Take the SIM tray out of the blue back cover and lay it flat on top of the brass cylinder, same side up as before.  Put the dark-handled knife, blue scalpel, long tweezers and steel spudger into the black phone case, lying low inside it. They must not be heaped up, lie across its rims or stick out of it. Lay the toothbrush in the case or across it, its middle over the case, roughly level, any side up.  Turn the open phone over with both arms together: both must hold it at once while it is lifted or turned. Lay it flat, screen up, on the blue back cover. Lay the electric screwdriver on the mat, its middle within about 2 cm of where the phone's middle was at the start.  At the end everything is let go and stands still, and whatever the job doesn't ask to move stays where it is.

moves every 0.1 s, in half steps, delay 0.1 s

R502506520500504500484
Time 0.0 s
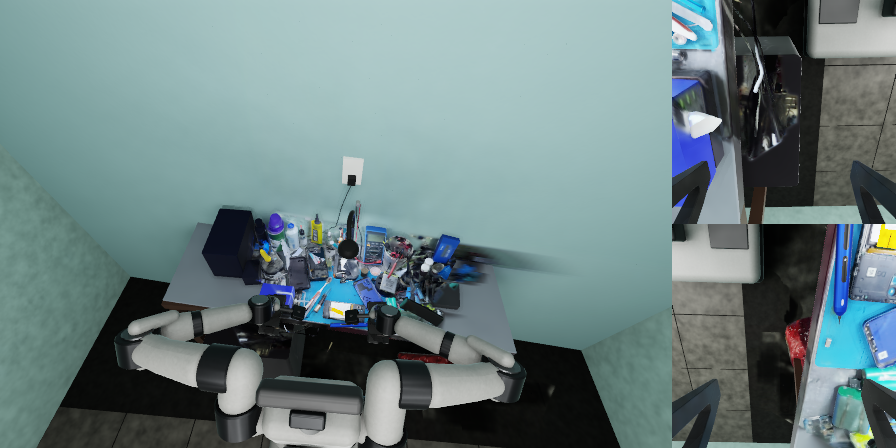C551 R540769350499600500505500600089e592683294 L453770358500600499490499401089e393682311

R500512540500506500483
R498522568500510500474
R491530579498512502484
R491536601498516502476e465550575
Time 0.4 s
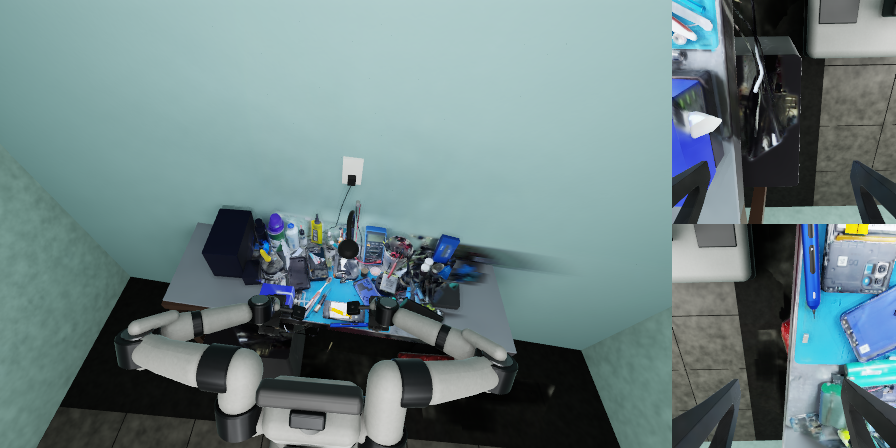C551 R542772360500600501512499599059e590687300 L453770358500600499490499401089e393682311

R490542611498518502484e453554580
R486540614498518502482
R482538610500516502491
R481550580498512502495
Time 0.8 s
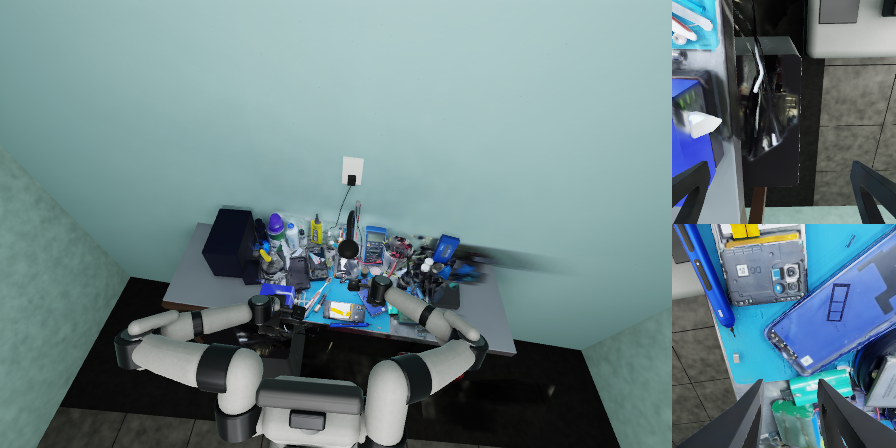C551 R544780383502600501527499596031e582697313 L453770358500600499490499401089e393682311

R481558554498508504500
R480552526
R485544509
R488524505
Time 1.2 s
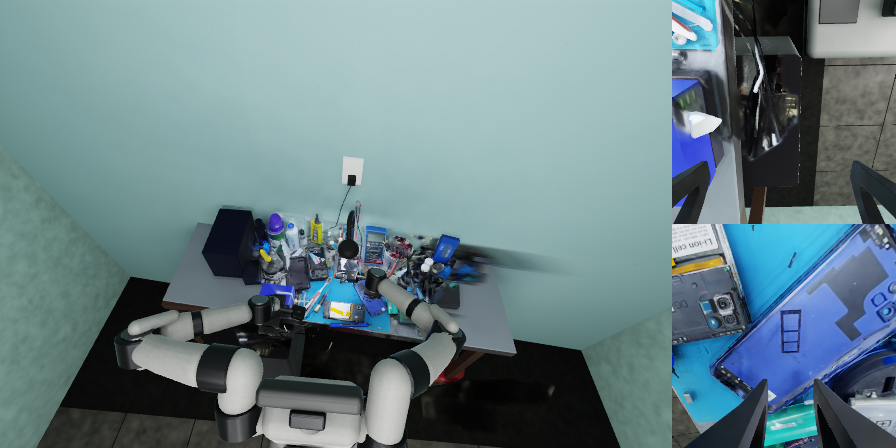C551 R543790392501600499532501595028e575705321 L453770358500600499490499401089e393682311

R491508507
R493498509
R493496509
R491496509
R493496509
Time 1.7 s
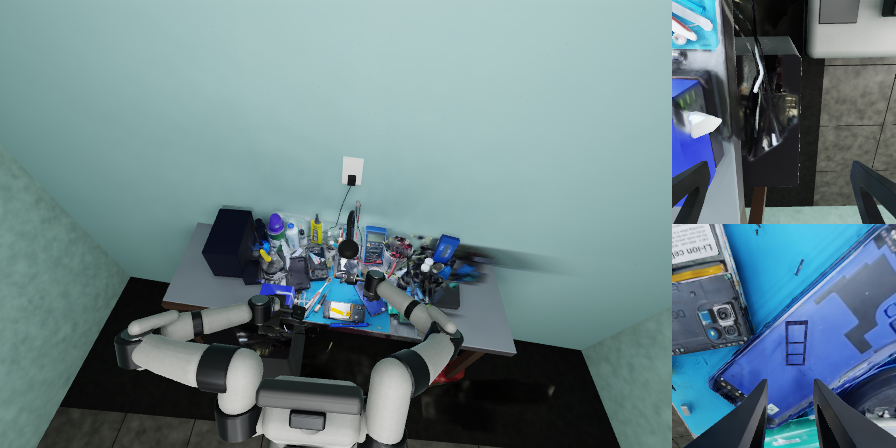C551 R543792391501600499532501595028e574707321 L453770358500600499490499401089e393682311

R492498505
R496500502
hold
hold
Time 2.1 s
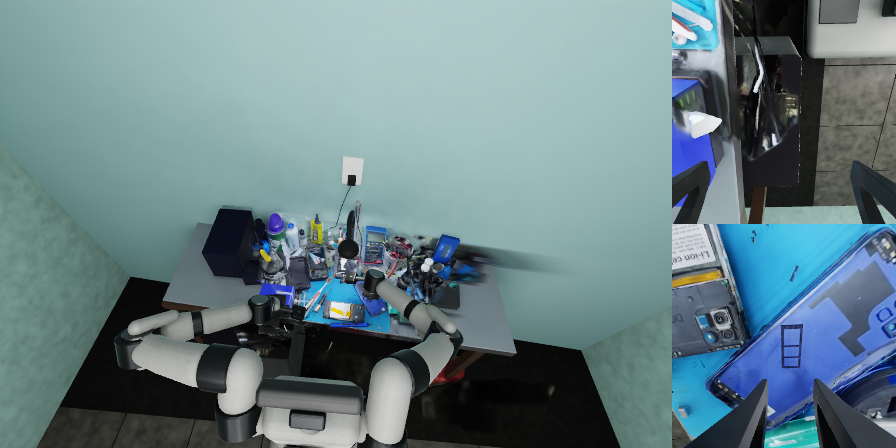C551 R542792392500600500532500595028e574707321 L453770358500600499490499401089e393682311

hold
hold
R500516500
R500532502
R500542498
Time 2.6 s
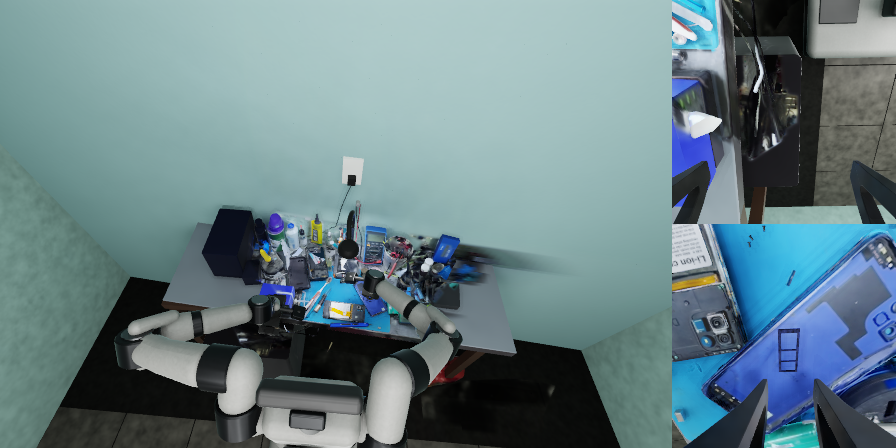C551 R542793393500600500531500595028e574708321 L453770358500600499490499401089e393682311

R500540496
R500528500
R500520502
R500510502
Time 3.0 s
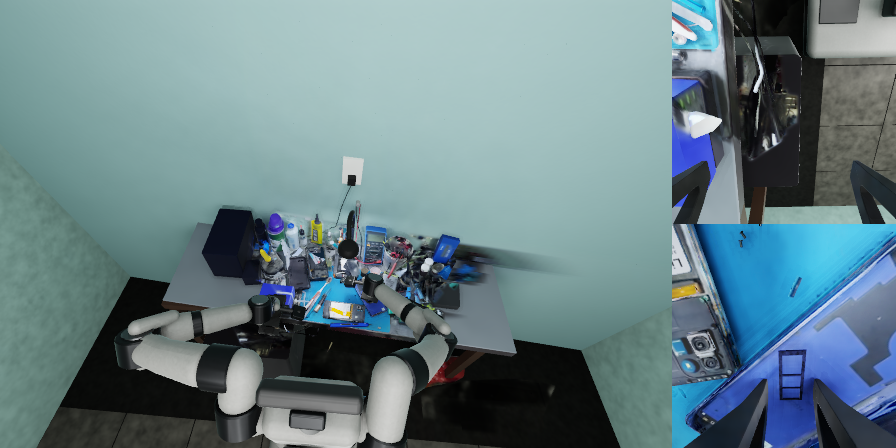C551 R542800393500600500531500595028e572712321 L453770358500600499490499401089e393682311

R500504500
R502504498498500500482
R502504496498500500482
R501504494498500500491
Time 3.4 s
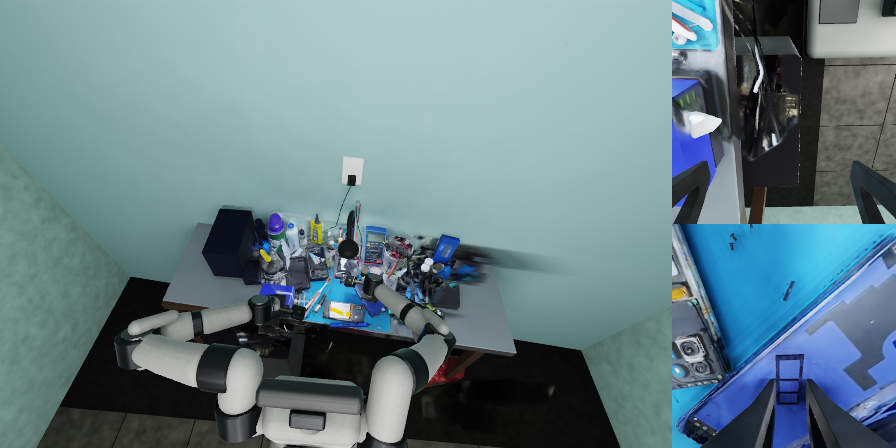C551 R542801393500600500531500595016e572712322 L453770358500600499490499401089e393682311

R500502496
R502502496
hold
R502490498498500500507
R500480498
R502468500
R504460502
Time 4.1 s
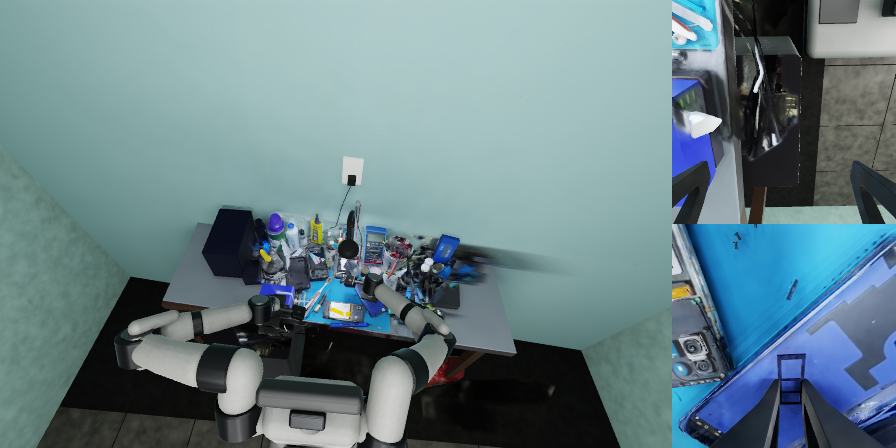C551 R542800393500600499531501595014e572712322 L453770358500600499490499401089e393682311

R507466505
R506482503
R506494497
R504496498
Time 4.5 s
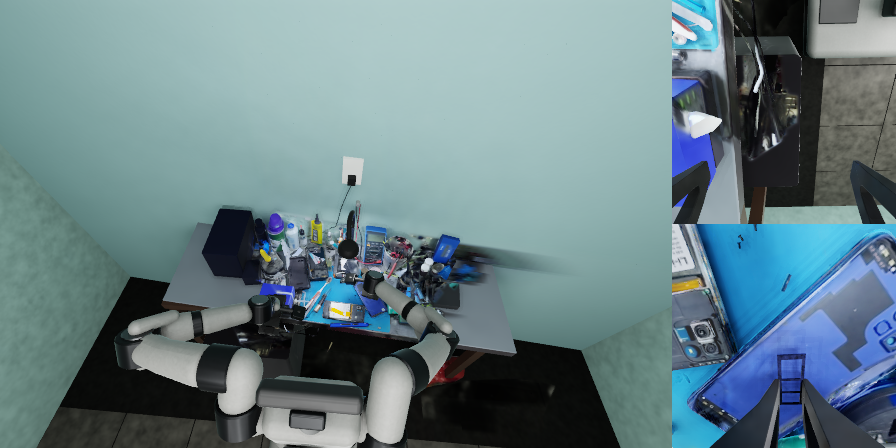C551 R542796394500600500531500595014e573710322 L453770358500600499490499401089e393682311

R504496498
R502496500
R502496502
hold
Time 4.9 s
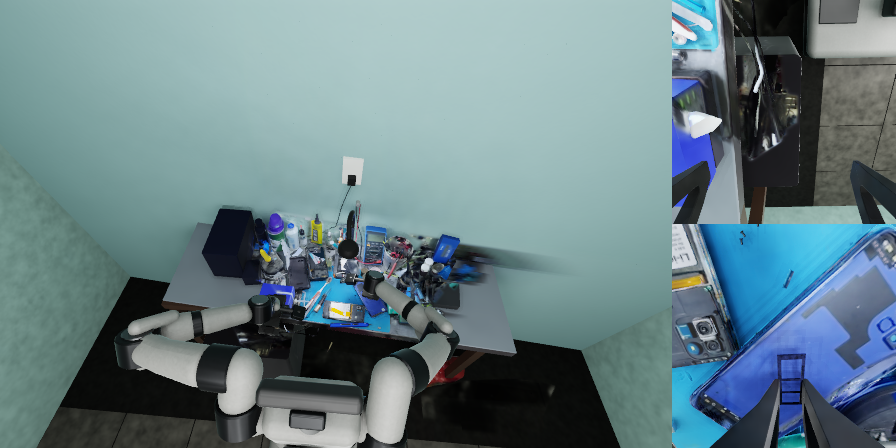C551 R542796393500600500531500595014e573709322 L453770358500600499490499401089e393682311

hold
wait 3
R499490516504494500500
R499480532506490501500
R497470558510482501500
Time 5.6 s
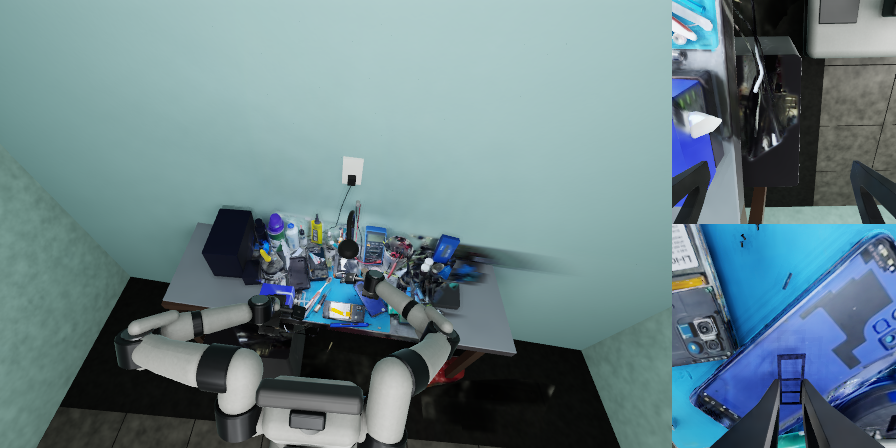C551 R542794394499600500529500596014e573709322 L453770358500600499490499401089e393682311

R501468574514480501500
R491468583516476505500
R487476581516476505500
R490488571512478503500
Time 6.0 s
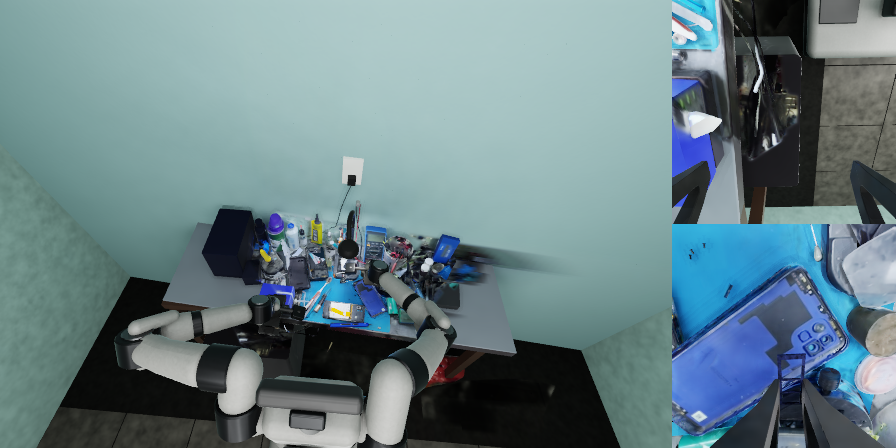C551 R542789408497600508515492599014e570707325 L453770358500600499490499401089e393682311

R488492565512480503500
R487498557510482505500
R488504551510484505500
R491518533506490501500
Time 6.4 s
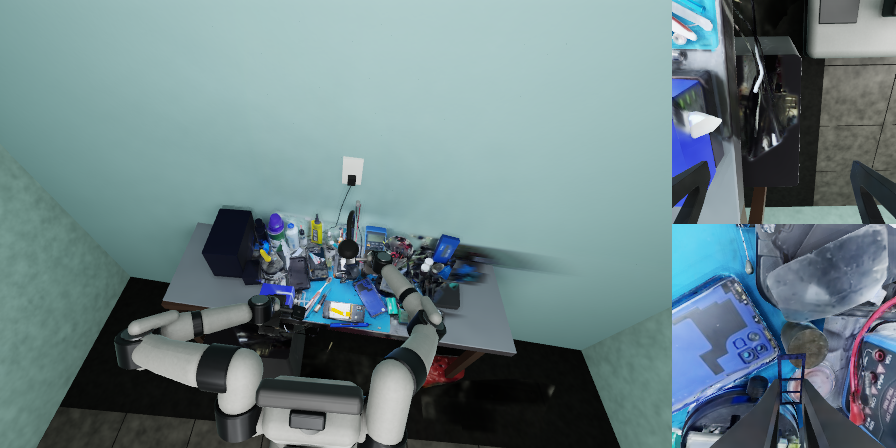C551 R542788420492599515502485599014e565708329 L453770358500600499490499401089e393682311

R488526519504494502500
R487528507
R490526503
R494514505
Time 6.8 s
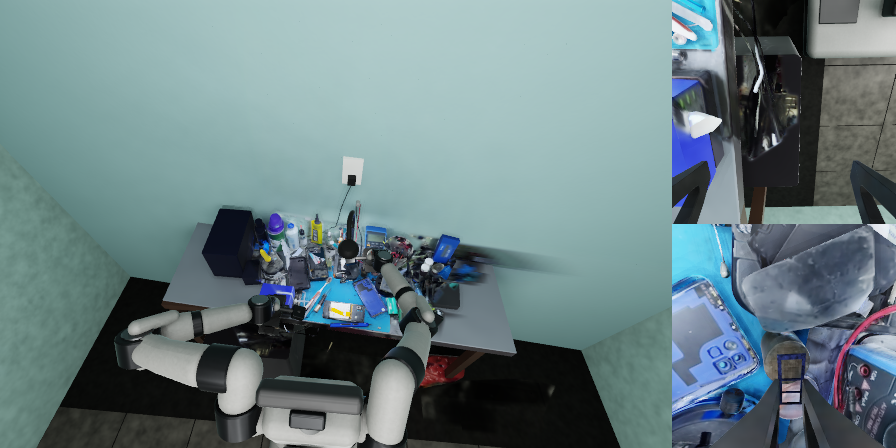C551 R541791423491598516499484599014e560710331 L453770358500600499490499401089e393682311

R494506505
R495502507
R495502507
R494502505
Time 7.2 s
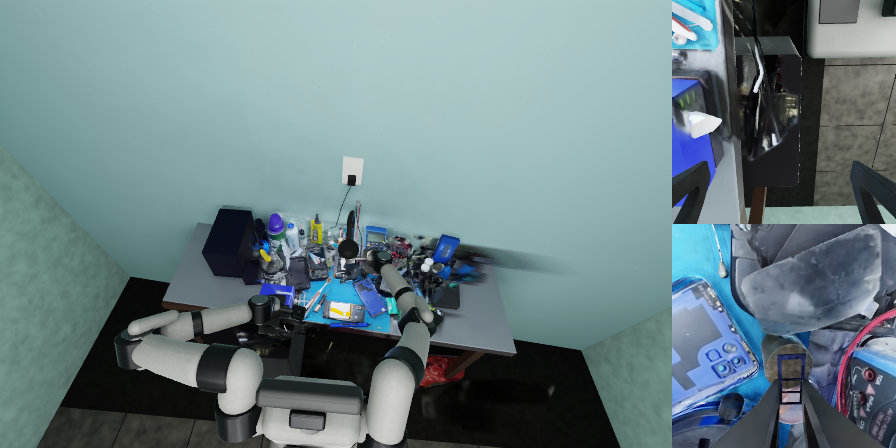C551 R541792423491598516499484599014e560710331 L453770358500600499490499401089e393682311

R494502505
R496502502
R496502502
hold
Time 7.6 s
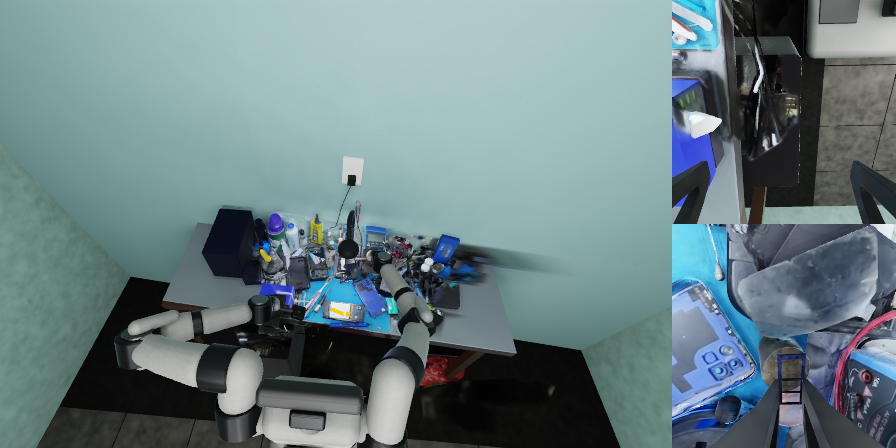C551 R541792424491598517499483599014e560711331 L453770358500600499490499401089e393682311

hold
hold
hold
R502502500500500500515
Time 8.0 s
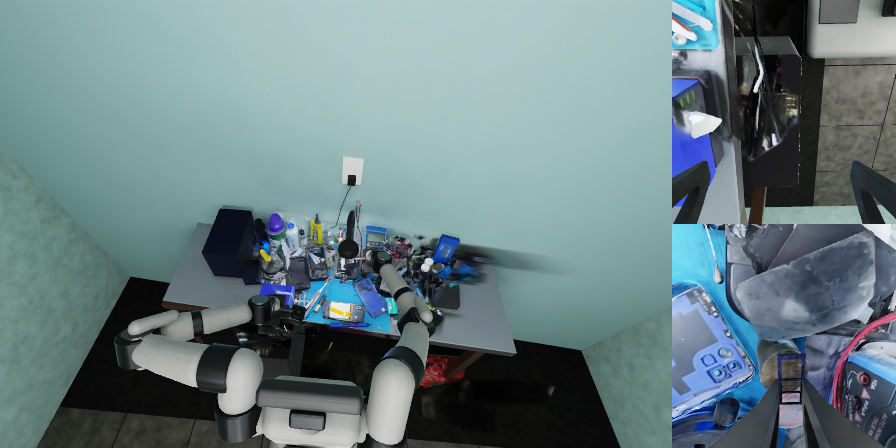C551 R540792424491598517499483599014e559711331 L453770358500600499490499401089e393682311

R500500500500500500515
R500500498500500500509
hold
hold
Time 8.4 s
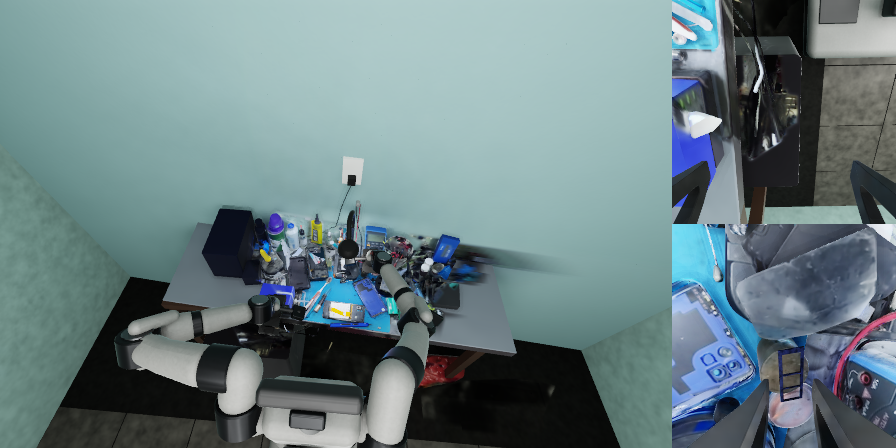C551 R541792424491598517499483599027e560711331 L453770358500600499490499401089e393682311

hold
R499484492
R499466486
R490460459496500504500
R485460439495500510500
R472474412491498517500
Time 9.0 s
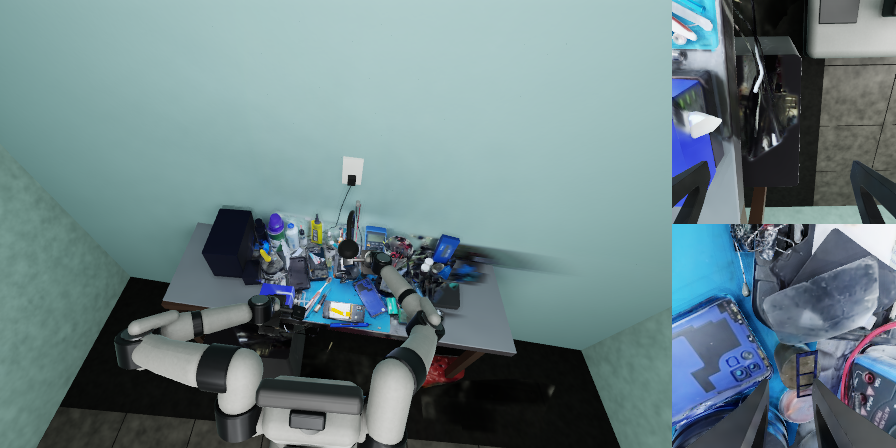C551 R537788418487598517498483599027e566709327 L453770358500600499490499401089e393682311

R469490396490498519500
R462498389488500521500
R460506383486500521500
R458504385488500521500
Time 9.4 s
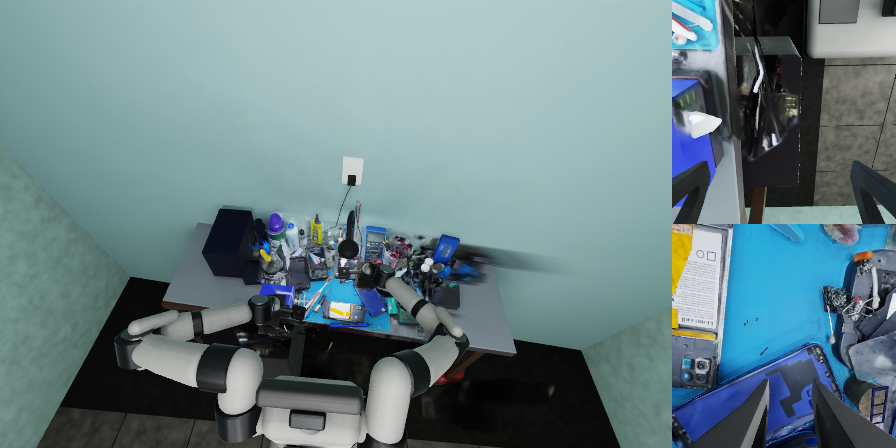C551 R527784399472596510498489599027e578706318 L453770358500600499490499401089e393682311

R458502387488500523500
R460506393488500521496
R465510397488502519500
R470520416489502515500
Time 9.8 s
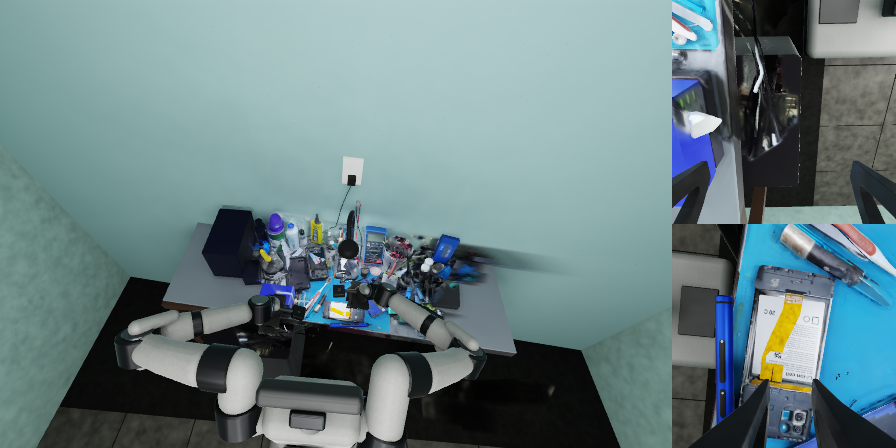C551 R517784378457590503499496600025e585705309 L453770358500600499490499401089e393682311

R476530434491500513500
R487536463495500507500
R498540482
R500520496
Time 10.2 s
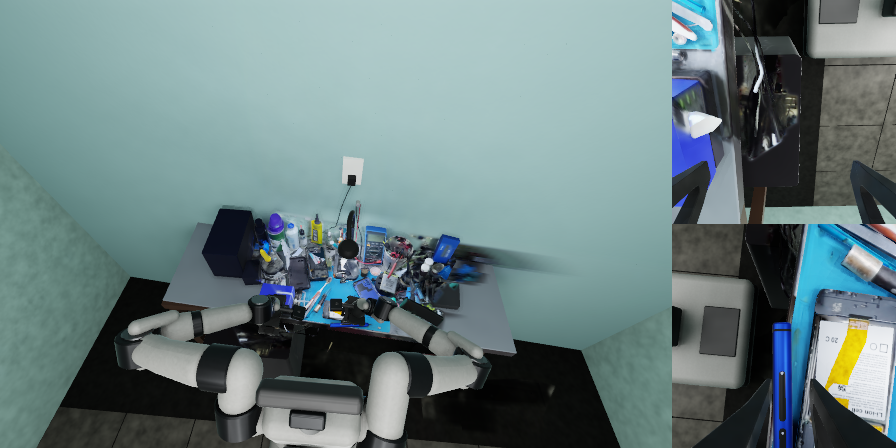C551 R512789367451587499499501600024e587708304 L453770358500600499490499401089e393682311

R498508500
R496500500
hold
hold
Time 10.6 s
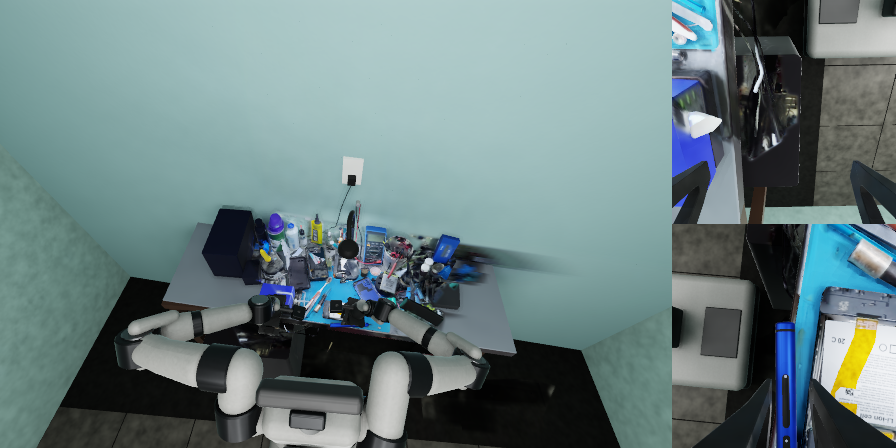C551 R512791366451587499500501600024e587709304 L453770358500600499490499401089e393682311

hold
R498516496
R499530492
R499538488
R497538492
R498528498
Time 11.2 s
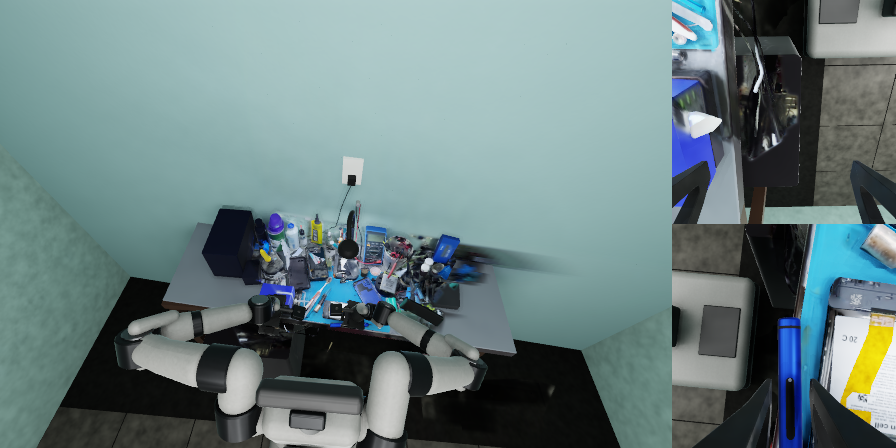C551 R512797366451587499499501600024e586711304 L453770358500600499490499401089e393682311

R496520498
R498510498502498502484
R498504498502500502484
R502500498500500500493
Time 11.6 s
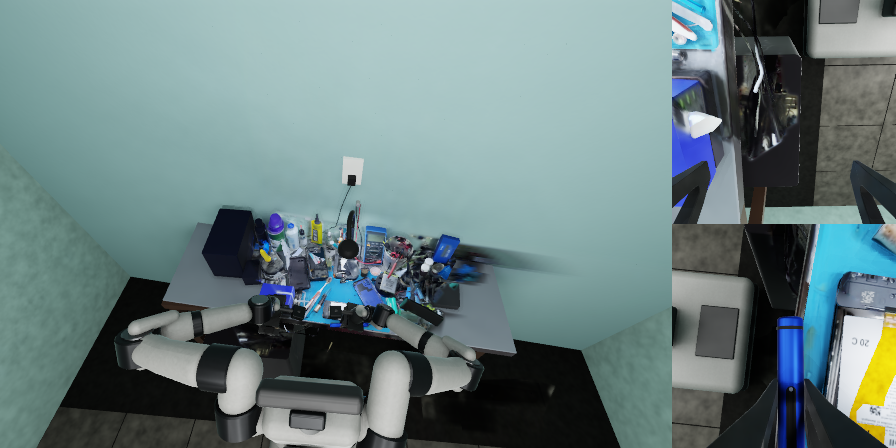C551 R512800366450587499499500600015e586714304 L453770358500600499490499401089e393682311

R502500498498500500494
R502500498498500500494
R502490498
R502478498
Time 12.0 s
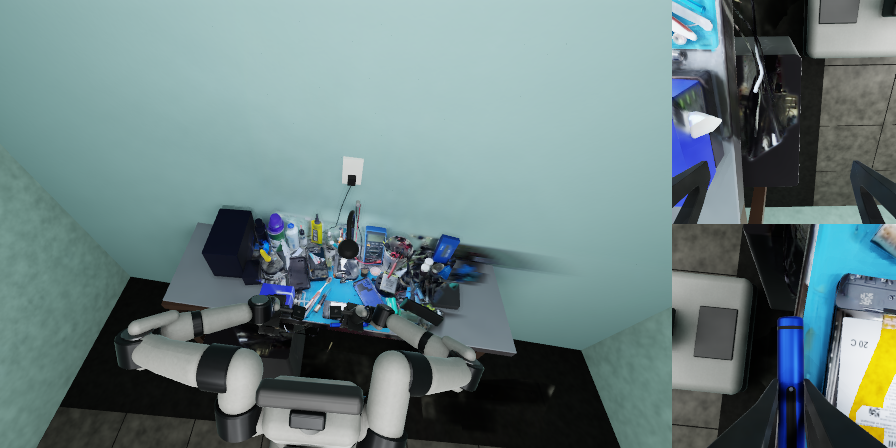C551 R512800366450587500499499600015e586714304 L453770358500600499490499401089e393682311

R504470500
R504460502
R504472502
R504488502
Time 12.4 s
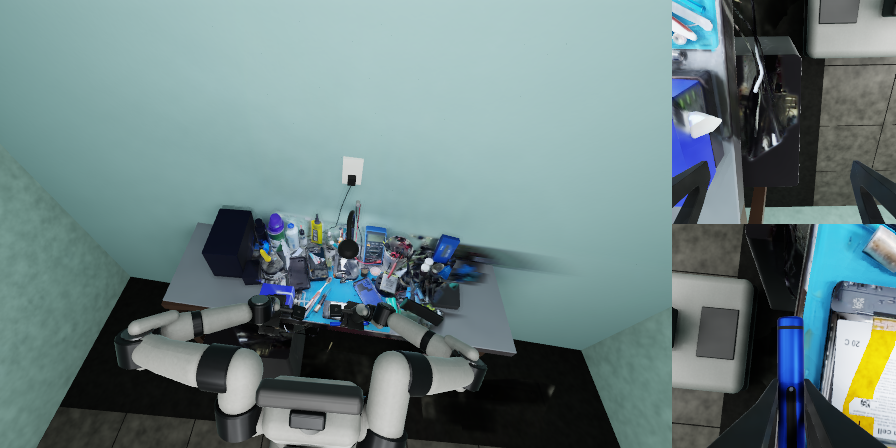C551 R512796366450587500499499600015e587712304 L453770358500600499490499401089e393682311

R504496498
R504496498
R504496498
R502496498
hold
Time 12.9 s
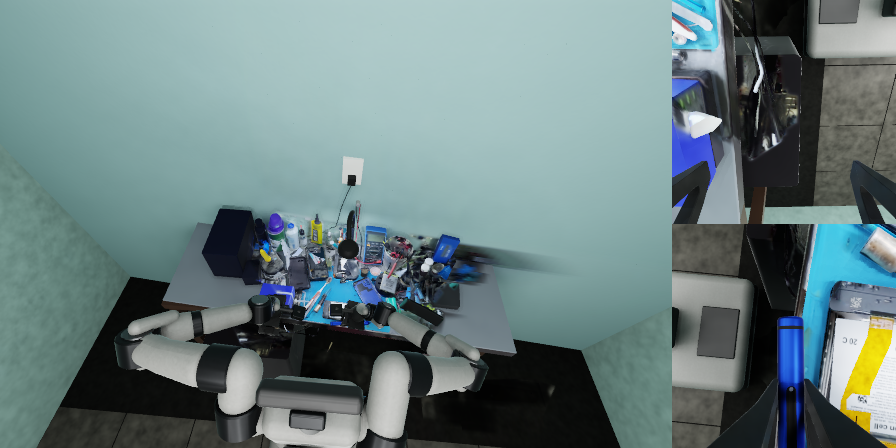C551 R512795365450587500499500600015e587711304 L453770358500600499490499401089e393682311

hold
hold
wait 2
R515500491 L519502506
R530498481 L535506513
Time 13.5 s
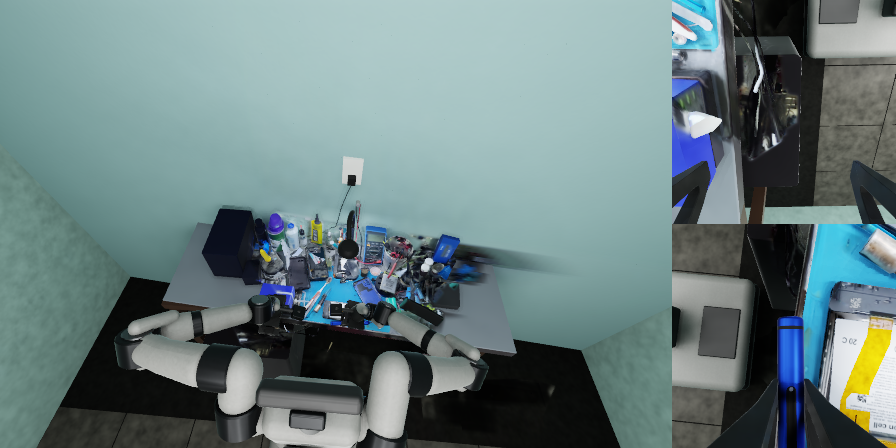C551 R513795365450587499499500600015e587710303 L453770358500600499490499401089e394683312

R551500469 L564510520
R563500458 L581510529
R574500451 L606512539502504498500e572542584
R580502449 L620516542e588544587
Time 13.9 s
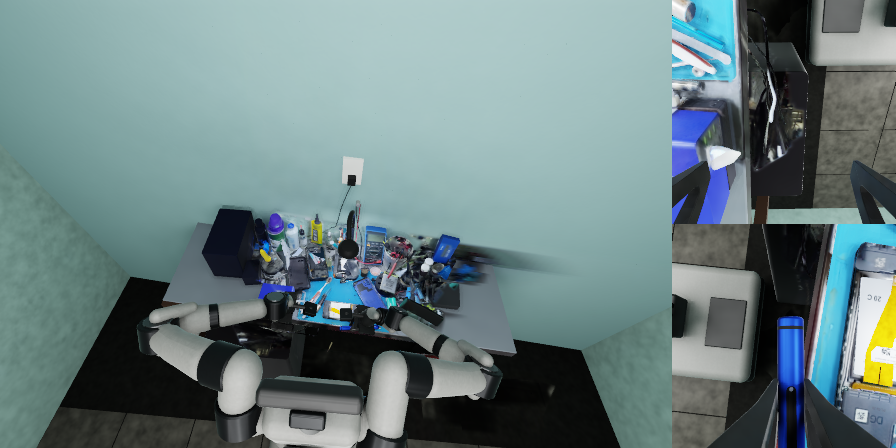C551 R523793359450587499498500600015e592703297 L465772362499600498491498400089e401689322

R572504451 L626514545502506500500
R558504457 L628518539
R542502470 L626518541
R532502477 L626518539502504498500
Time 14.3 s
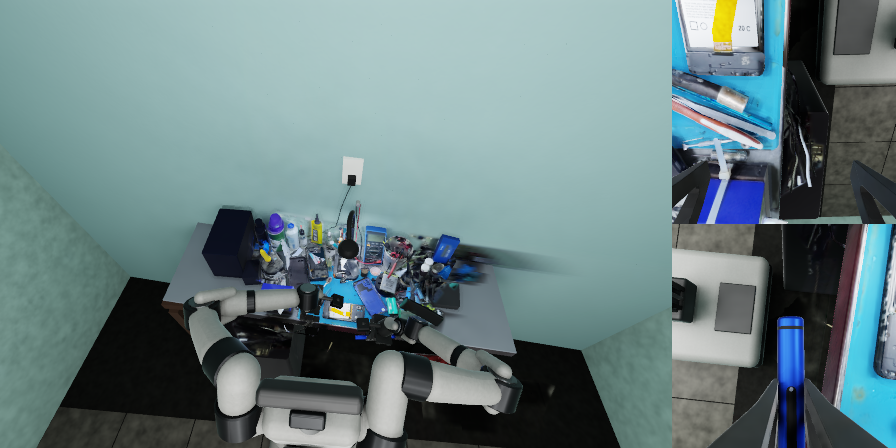C551 R536792350451587499498500600015e595694289 L488776372499600499489499401089e420698337

R515502487 L618522536
R503504494 L611524532
R494504499 L586536520498504498500
R494504499 L569542512500506498500
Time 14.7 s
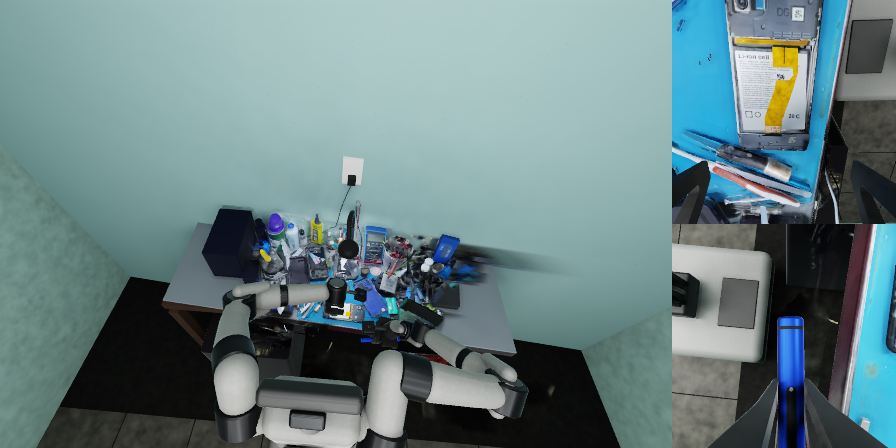C551 R540792348452587499499501600015e596692287 L508782380498600501488500401089e439704344

R494504499 L536544503
R494504499 L516540499
R496502498 L506524499
L502510502
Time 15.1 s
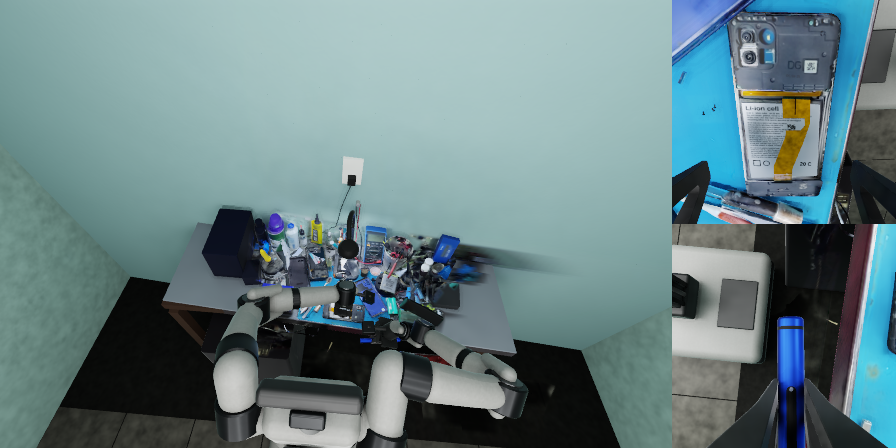C551 R539793348451587499499500600015e596692287 L514789381499600499487499401089e447709344

L506500503
L506498503
L504498504
L504500504
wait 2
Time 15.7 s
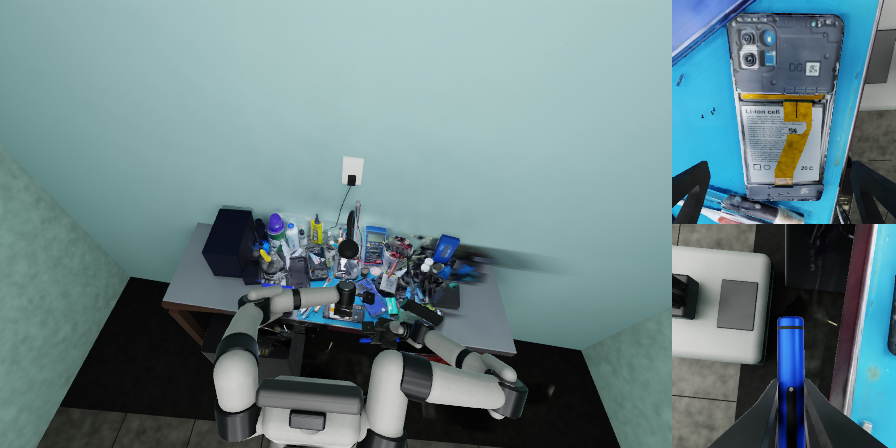C551 R539793348451587499499500600015e596692287 L515790381499600500487500401089e447710344

hold
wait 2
L504514498
L507526493
L509536491498502498500
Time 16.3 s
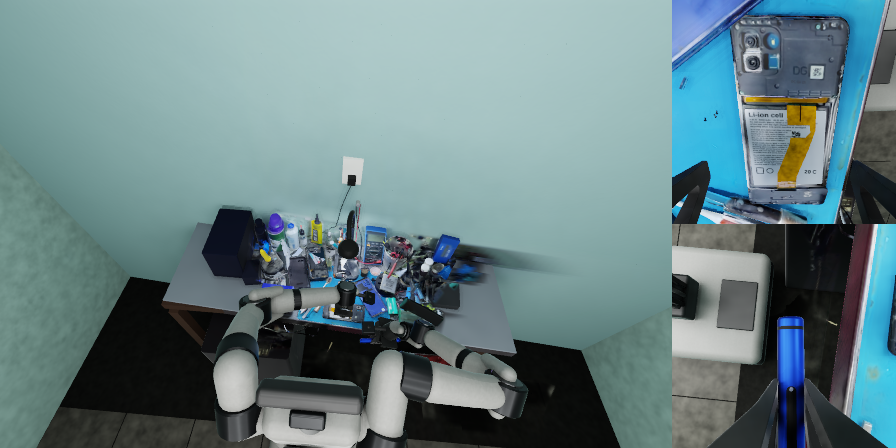C551 R539793348451587499499500600015e596692287 L515791381499600501487501401089e448711344

L507538491
L501534494
L500530496
L502522498
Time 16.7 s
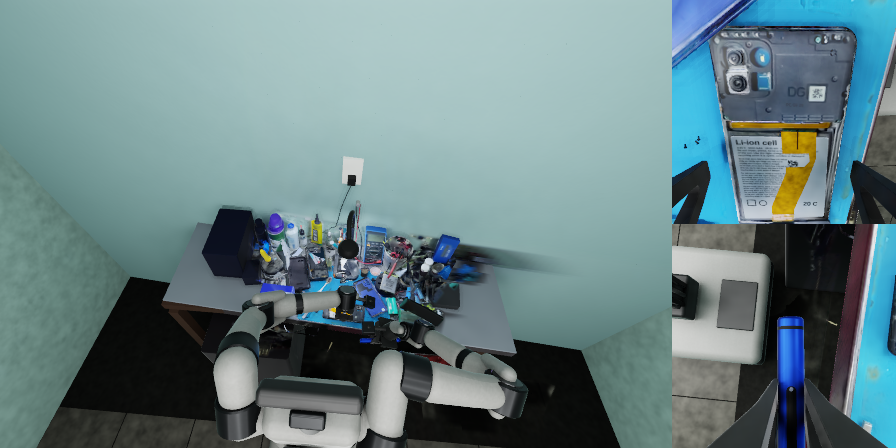C551 R539793348451587499499500600015e596692287 L516798381500600500486500401089e449715343

L502518496
L502510498500500500474
L500504498500500500474
L500500500500500500486
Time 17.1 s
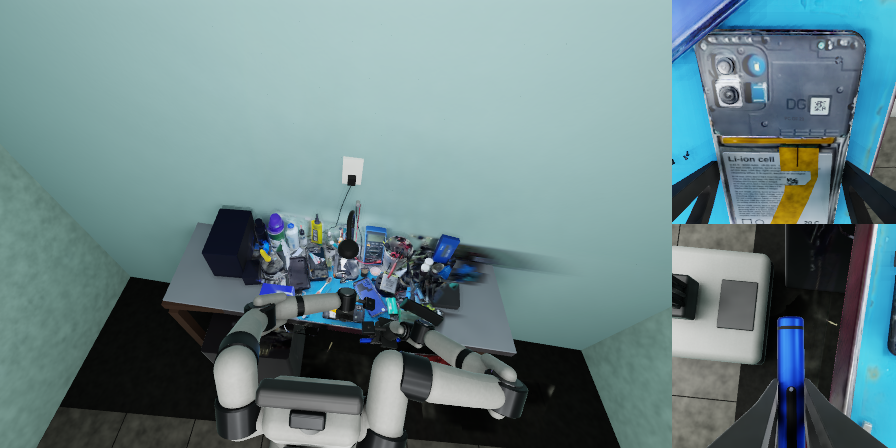C551 R539793348451587499499500600015e596692287 L516801380500600500486500401076e450717342

L500500498500500500489
L500500498500500500489
L498500500500500500489
L495492492
L495482484
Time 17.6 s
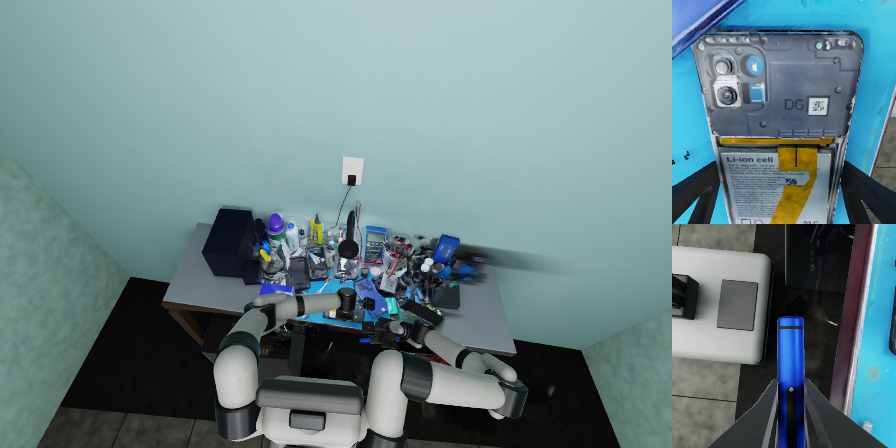C551 R539793348451587499499500600015e596692287 L517801380501600500486500401075e450716342

L497468486
L494460499
L490472505
L492488499
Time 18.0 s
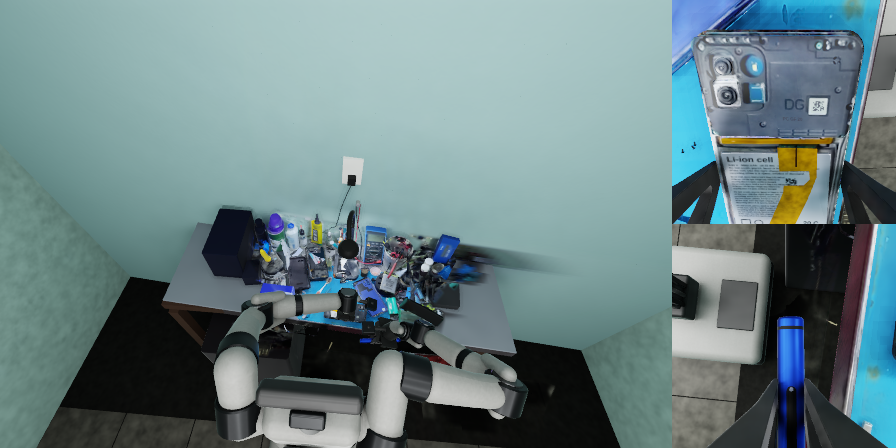C551 R539793348451587499499500600015e596692287 L518795379501600502484502401075e449715342

L493498495
L493498495
L495498494
L495498494
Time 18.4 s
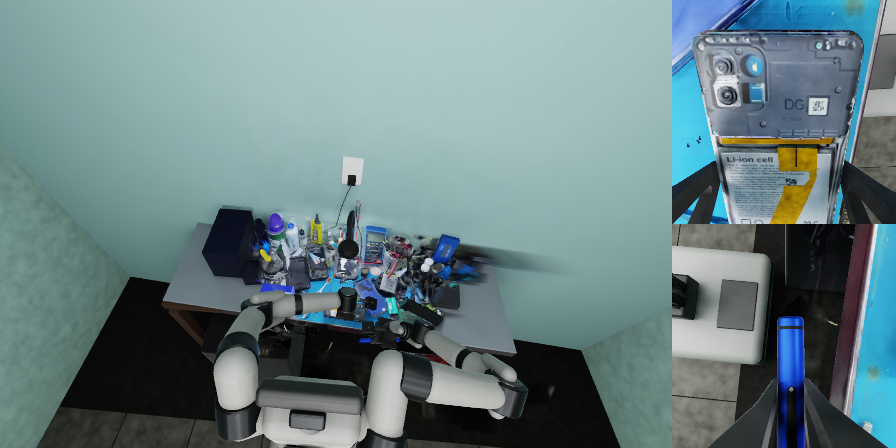C551 R539793348451587499499500600015e596692287 L517795379501600502484502401075e448714343

L496498498
hold
hold
hold
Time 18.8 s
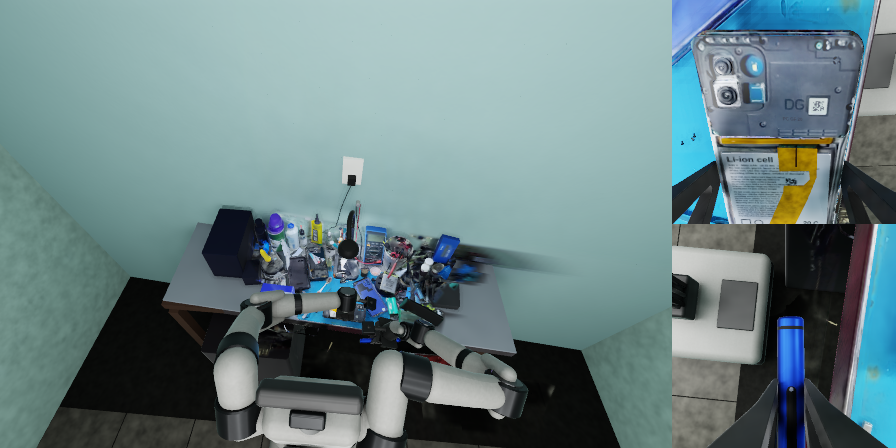C551 R539793348451587499499500600015e596692287 L517795378501600501485501401075e448714343

hold
L500484500
L500468500
L500444502500500498490
L498432500500500496490
L487420491498498478490
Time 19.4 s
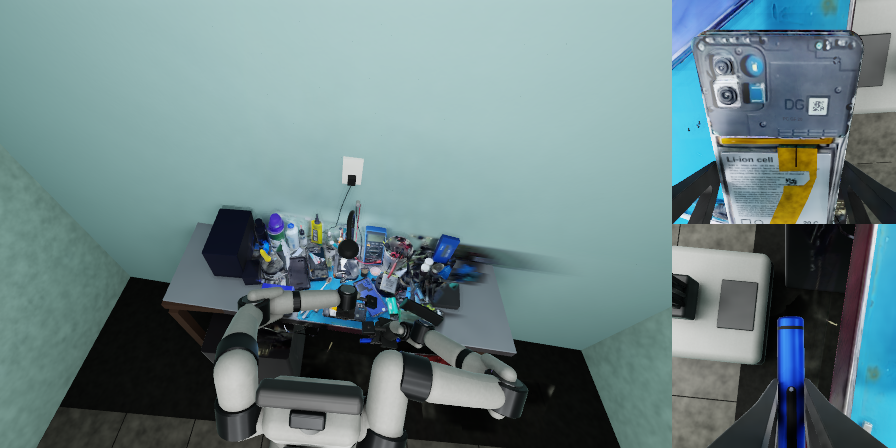C551 R539793348451587499499500600015e596692287 L517786376502600499484499401075e442710343

L480414484496498460490
L464436481496496452490
L459460473492494451490
L463468465490494451490
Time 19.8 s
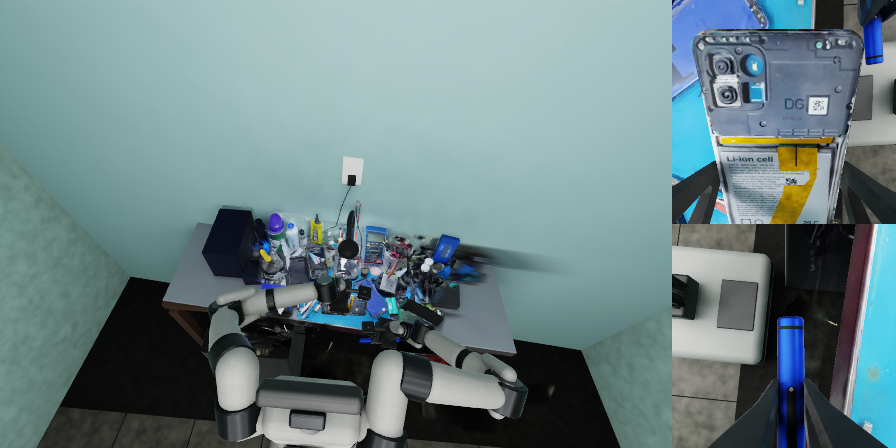C551 R539793348451587499499500600015e596692287 L514770373530595496486500401075e426710339

L467464467493496448490
L467462467493496448490
L467466465491496449490
R496500518 L469466463493496448490e420498417
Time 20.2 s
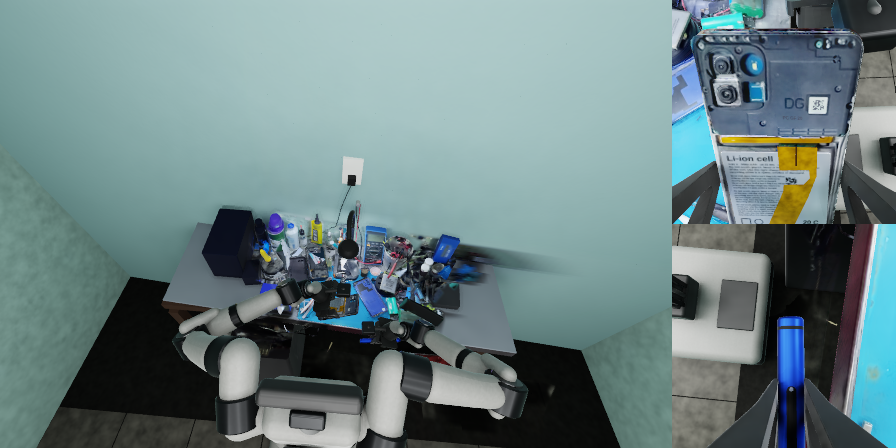C551 R539793348451587499499500600015e596693288 L509759366563577492487500401075e405718323

R493500537 L471464462493494448490e427472422
R484496566 L467460469494494452490
R485496584500502498490 L468460475496494452490
R466496593 L475470470492496459490
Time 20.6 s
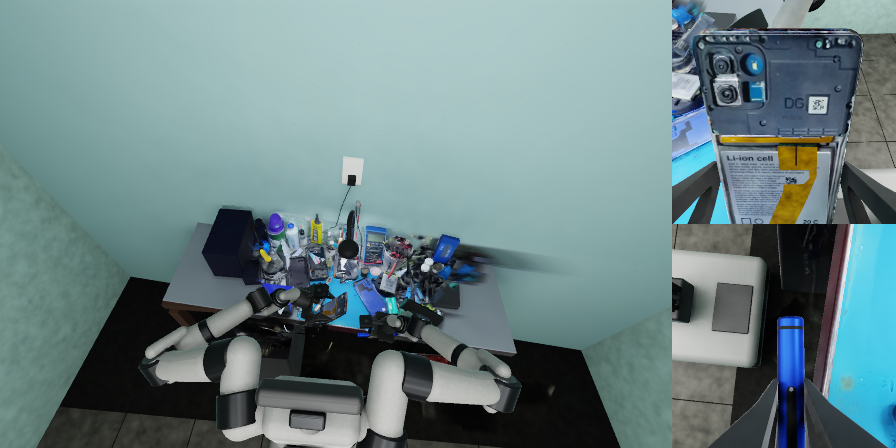C551 R537793356450587499499500600015e594697292 L503748360587548491489501401075e392715309

R450492595 L478476474493496464490e473446472
R430492574 L484478483498496472490e483448487
R418492553 L484482495500496480490
R417494535 L489492507501494490490
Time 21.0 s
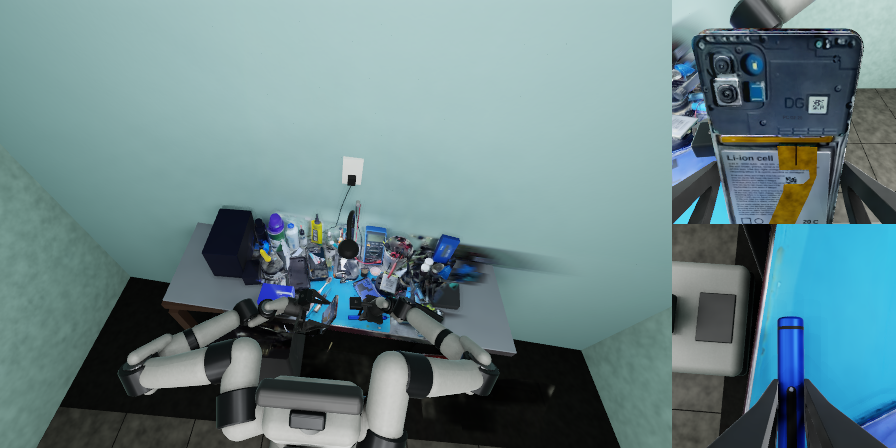C551 R525793372450586500501501600015e589707302 L500742354596525490489500401075e387707302

R422494529 L494500505
R434498524 L498502504
R439502519 L499500506e503482508
R449510519 L499500506e503478510
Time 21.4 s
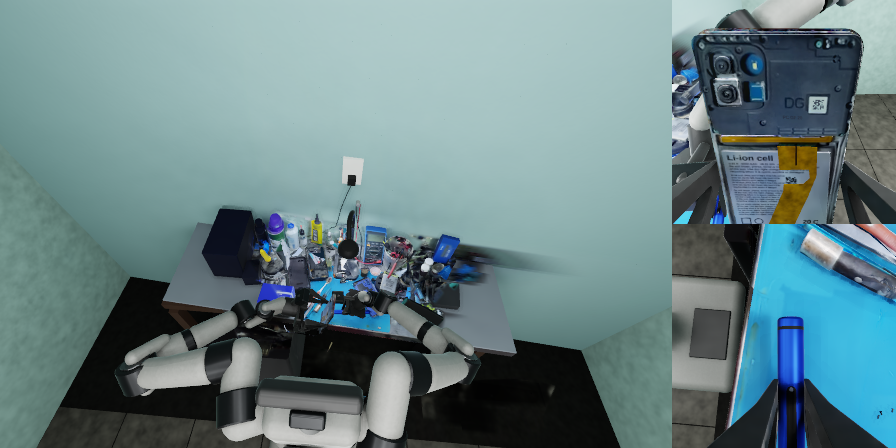C551 R512793376449586499500501600015e583713309 L499742353597523490490499400075e386705302

R457514518 L497496512
R477522510 L499496508
R490528505
R498528502
